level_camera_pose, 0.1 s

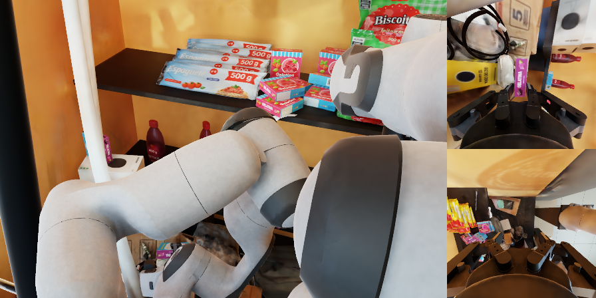R 308 493 590, 0 100 0, -35 0 -94, 85. L -132 932 845, -4 44 90, -9 -89 44, 31. Camera 1264, 0 55 84, 100 0 0
R577623397500600500465500406085 L467733461496544590491411544031

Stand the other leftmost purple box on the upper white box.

L467733461496548588492412548031
